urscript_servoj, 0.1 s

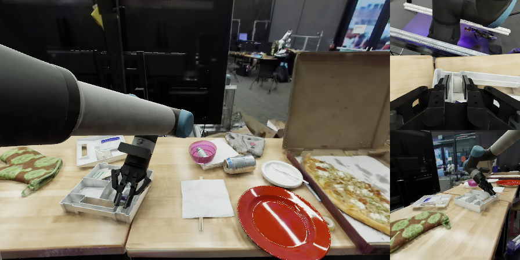R joints -184 -78 104 -66 -95 -197, 325 89 55, -77 -4 -64, -19 97 17, 21. Camera 15 -242 518, 83 29 -47, 34 -94 3
servoj([-3.2088, -1.3529, 1.8148, -1.1578, -1.6639, -3.4395])
rq_move(191)

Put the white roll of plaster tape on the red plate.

servoj([-3.2122, -1.3522, 1.8302, -1.1680, -1.6662, -3.4423])
